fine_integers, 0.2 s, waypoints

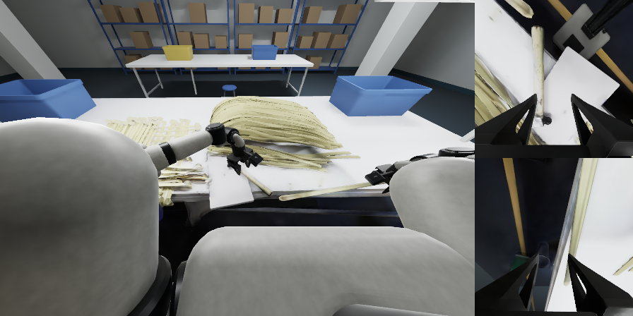R 385 -567 81, 0 -9 -100, 99 16 -1, 49. L 457 34 114, -18 -19 -97, -71 70 -1, 59. Base. Camera 66 62 586, 70 0 -71, 0 -100 0
38516,-56698,8147,19947,23480,-963,4936,45679,3353,11414,11164,-26753,1545,5878,0,0,0

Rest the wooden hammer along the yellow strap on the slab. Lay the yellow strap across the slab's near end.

38502,-56719,8163,19957,23474,-963,4980,45677,3355,11410,11163,-26752,1530,5966,971,-232,0
